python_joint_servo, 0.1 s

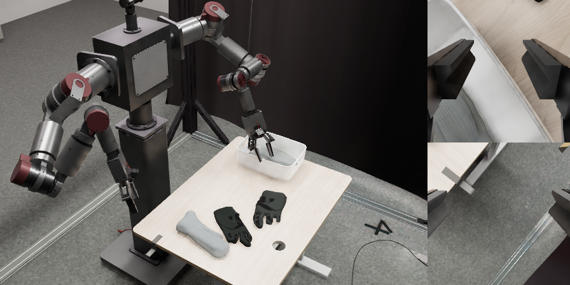R joints 137 -27 -87 -122 85 129 12, 322 -456 244, 32 3 -95, 63 -75 19, 82. L joints 27 76 -12 -92 -40 89 -53, 469 187 118, 41 -3 -91, -55 -80 -22, 44. Camera 1203 -1302 1317, -46 69 -56, 83 56 0
right.servo_j([2.387, -0.471, -1.521, -2.136, 1.484, 2.246, 0.209])
right.gripper.move(0.082)
left.servo_j([0.464, 1.325, -0.206, -1.599, -0.697, 1.550, -0.924])
left.gripper.move(0.044)

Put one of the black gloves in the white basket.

right.servo_j([2.382, -0.470, -1.519, -2.142, 1.487, 2.246, 0.212])
left.servo_j([0.434, 1.385, -0.134, -1.435, -0.695, 1.326, -0.688])
